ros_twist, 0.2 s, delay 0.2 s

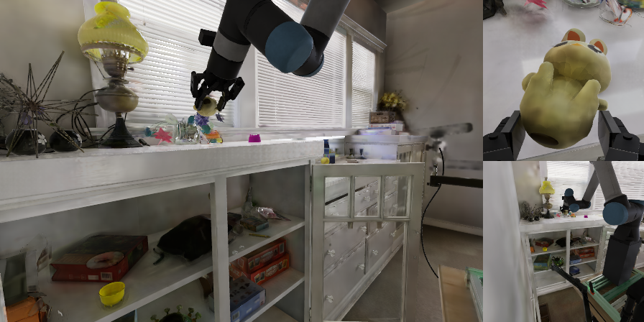R 649 93 505, 70 -29 -65, -38 -93 0, 52. Camera 193 554 421, 61 -79 -11, -79 -61 -2

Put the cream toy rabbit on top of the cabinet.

twist: {linear: {x: 0.032, y: -0.005, z: -0.018}, angular: {x: 0.00, y: 0.00, z: 0.00}}
gripper: {position: 0.014}
